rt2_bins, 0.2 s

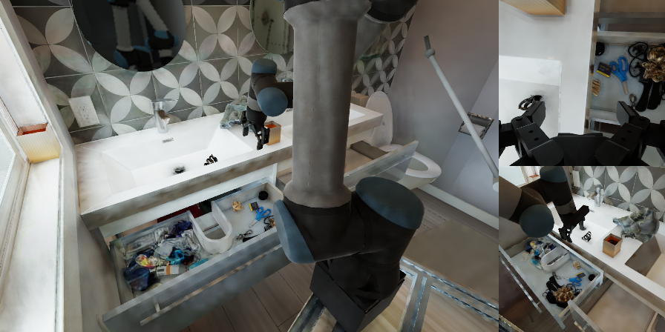R 547 -49 84, 23 0 -97, -97 -7 -23, 85. Camera -154 398 522, 71 -44 -55, -53 -85 0

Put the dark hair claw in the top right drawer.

0 162 153 126 128 143 130 0
